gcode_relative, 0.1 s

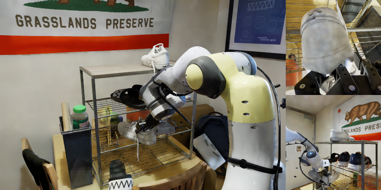R 668 57 289, 59 35 -72, -27 93 24, 34. Camera -314 474 818, 88 -39 -29, -41 -91 0

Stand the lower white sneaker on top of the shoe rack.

G91 G1 X0.0 Y0.0 Z0.0 A0.0 B0.0 C0.0 S34.9
